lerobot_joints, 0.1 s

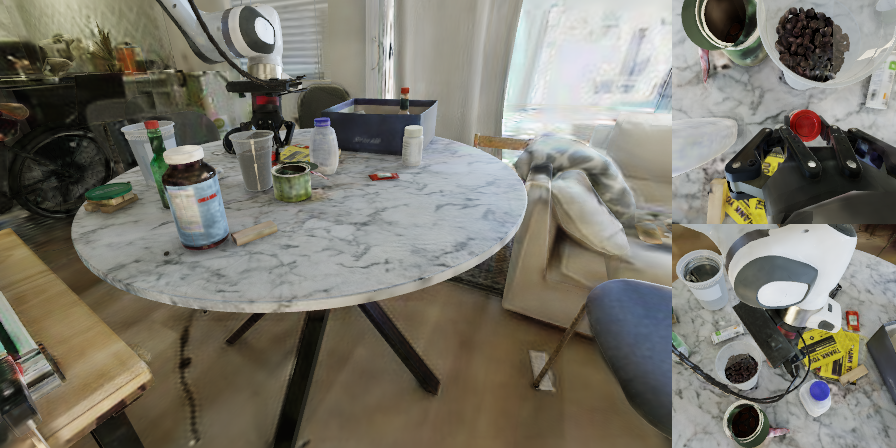R joints -12 45 18 -88 -23 113 -15, 629 -2 43, -27 -16 -95, -50 87 -1, 45. Camera 82 -643 284, 69 55 -47, 60 -80 -4
{"j1.pos": -11.8, "j2.pos": 44.7, "j3.pos": 18.4, "j4.pos": -87.9, "j5.pos": -23.0, "j6.pos": 113.4, "j7.pos": -14.7, "grip.pos": 51}

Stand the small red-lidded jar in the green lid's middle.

{"j1.pos": -11.9, "j2.pos": 44.2, "j3.pos": 18.6, "j4.pos": -88.3, "j5.pos": -22.7, "j6.pos": 113.1, "j7.pos": -14.7, "grip.pos": 33}
